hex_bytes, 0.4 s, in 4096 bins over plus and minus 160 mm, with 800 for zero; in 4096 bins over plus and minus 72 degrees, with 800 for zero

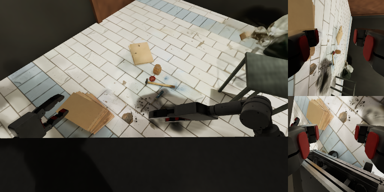R 90 735 291, -62 76 21, 79 61 8, 106. L -536 805 409, 31 37 87, 17 -93 34, 106. Base. Camera 1111, 0 86 51, 100 0 0

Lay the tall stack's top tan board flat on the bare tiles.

8008008008008008000008008008008008008000007EF8F87D2
